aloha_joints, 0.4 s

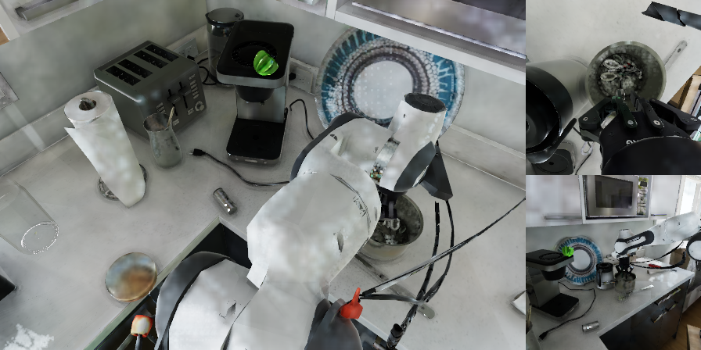R joints 0 25 -27 -92 10 114 -122, 615 -265 109, -2 -4 -100, -100 -4 2, 26. Camera 119 -63 823, 62 12 -78, 18 -98 0
[0.001, 0.428, -0.471, -1.599, 0.166, 1.996, -2.126, 0.30]

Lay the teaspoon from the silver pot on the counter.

[-0.043, 0.499, -0.439, -1.640, 0.240, 2.103, -2.185, 0.30]
